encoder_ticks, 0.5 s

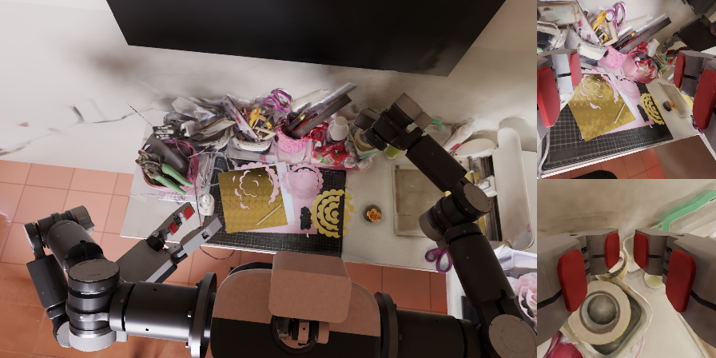R joints -15 104 -159 37 -156 83 76, 641 -273 166, 56 -29 -78, -47 -88 0, 23. L joints -123 -47 77 115 -86 109 -154, 258 252 230, 79 -56 -24, -36 -75 55, 106. Camera 6 58 1296, 33 2 -94, 11 -99 1
1880,3231,241,2472,271,2990,2907,23,644,1509,2923,3359,1065,3292,295,106

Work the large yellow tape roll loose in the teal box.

1873,3231,239,2471,266,2983,2910,26,641,1511,2924,3357,1065,3294,293,106
